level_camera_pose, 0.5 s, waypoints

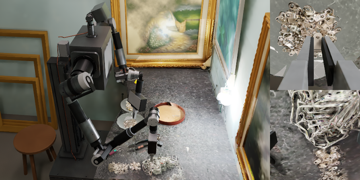R 94 1203 1141, -1 100 0, -10 0 -99, 82. L -5 1229 1489, -14 97 -19, 51 -9 -86, 7. Camera 1287, 0 56 83, 100 0 0
R523801535499600500490500401082 L499807622486597481551491414007

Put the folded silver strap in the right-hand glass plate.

L499812622486597481550491414000
